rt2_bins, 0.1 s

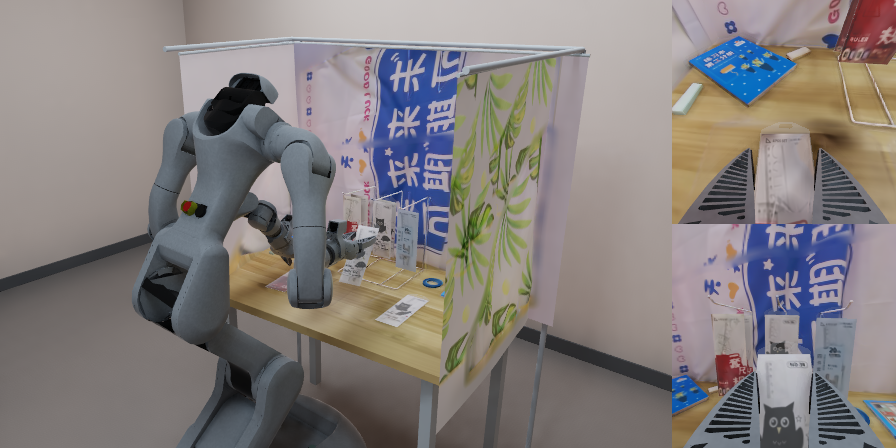R 486 -12 190, 98 15 -9, 15 -99 2, 68. L 436 241 31, 62 12 -77, 18 -98 0, 82. Camera -992 -1146 915, 72 61 -34, 65 -76 0

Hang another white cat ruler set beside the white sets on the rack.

0 130 133 139 131 112 128 119 128 128 128 128 128 128 82
